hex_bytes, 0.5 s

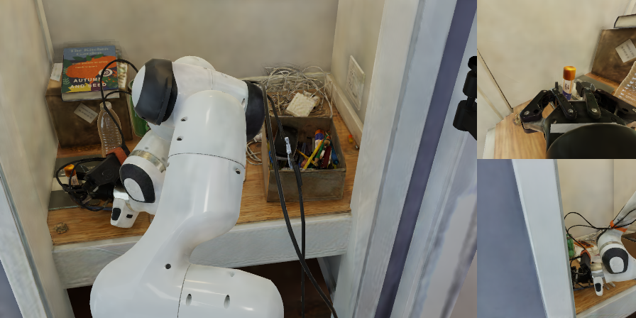R -431 906 1058, -89 19 42, 43 -1 90, 48. Camera 961, 0 62 79, 100 0 0

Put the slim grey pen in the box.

90A8345B07F374A7F8736
